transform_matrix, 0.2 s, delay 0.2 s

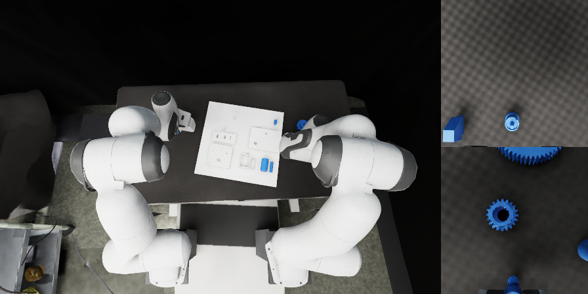R 437 -343 31, 0 0 -100, -17 -99 0, 11. L 519 246 64, -1 -1 -100, -18 -98 1, 32. Camera 48 29 1173, 32 0 -95, 0 -100 0
right matrix: 0.986 -0.169 -0.002 0.437 -0.169 -0.986 -0.001 -0.343 -0.002 0.001 -1.000 0.031; gripper: 0.011
left matrix: 0.984 -0.176 -0.007 0.519 -0.176 -0.984 -0.006 0.246 -0.006 0.008 -1.000 0.064; gripper: 0.032

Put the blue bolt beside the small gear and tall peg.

right matrix: 0.984 -0.177 0.004 0.441 -0.177 -0.984 0.009 -0.345 0.003 -0.010 -1.000 0.029; gripper: 0.000
